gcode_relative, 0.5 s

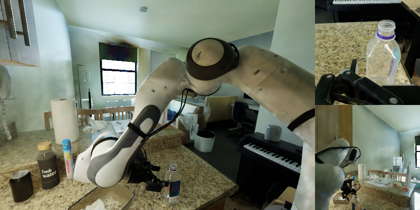R 390 191 132, -12 -93 -36, -99 13 0, 89. Camera -10 465 540, 85 -49 -19, -49 -87 3

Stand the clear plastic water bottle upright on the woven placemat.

G91 G1 X-4.8 Y-35.2 Z-16.7 A0.3 B0.1 C-0.1 S48.7
